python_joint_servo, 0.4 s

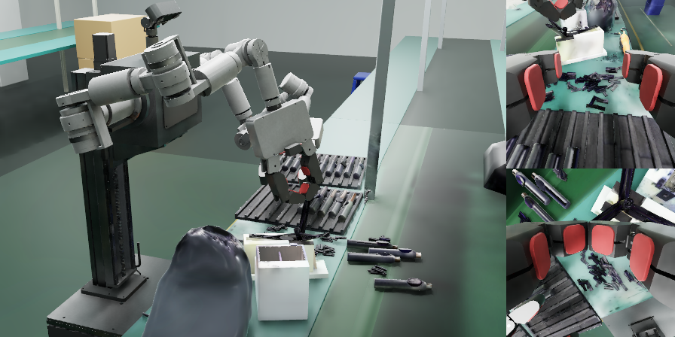R joints 16 86 10 -72 -93 -97 -74, 540 -164 174, 28 4 -96, -59 -78 -20, 1. L joints -112 -82 106 -114 -70 86 41, 427 22 169, 8 -91 -41, -100 -5 -8, 106. Camera 935 -1681 852, -32 88 -34, 94 34 0
right.servo_j([0.276, 1.507, 0.179, -1.257, -1.624, -1.699, -1.295])
right.gripper.move(0.001)
left.servo_j([-1.962, -1.428, 1.858, -1.998, -1.227, 1.505, 0.721])
left.gripper.move(0.106)

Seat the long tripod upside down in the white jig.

right.servo_j([0.251, 1.557, 0.166, -1.201, -1.652, -1.676, -1.302])
right.gripper.move(0.000)
